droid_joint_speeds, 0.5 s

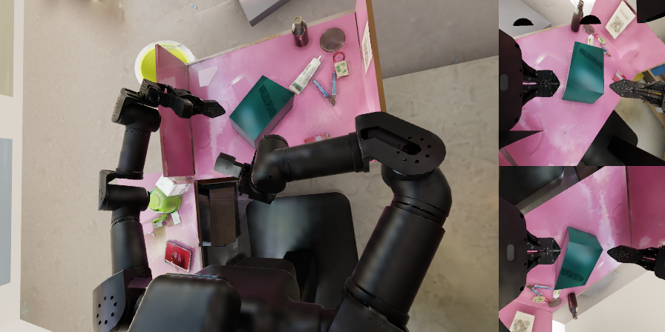R joints -77 -34 95 -123 -115 51 -75, 396 -31 96, 57 8 -82, 71 -55 44, 0. L joints -67 32 -61 -54 -2 -26 -82, 533 127 94, -5 -48 -87, -76 59 -28, 0. Camera 273 -237 853, 5 34 -94, -11 -93 -35

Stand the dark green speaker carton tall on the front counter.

[-0.03, 0.03, 0.11, 0.04, 0.09, -0.09, 0.08, 1.00, 0.03, -0.02, -0.01, 0.04, -0.03, -0.04, 0.05, 1.00]
